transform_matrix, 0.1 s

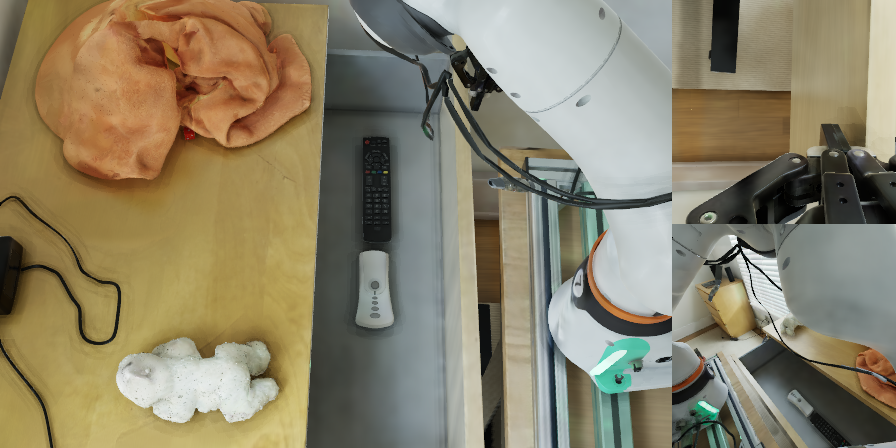R 153 -406 -66, 14 32 -94, 98 6 17, 0. Camera 308 432 1033, 4 -48 -88, -100 -9 0
matrix: -0.112 0.984 0.140 0.153 0.946 0.063 0.317 -0.406 0.303 0.168 -0.938 -0.066; gripper: 0.000

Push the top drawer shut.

matrix: -0.153 0.958 0.242 0.209 0.945 0.069 0.321 -0.401 0.291 0.277 -0.916 -0.070
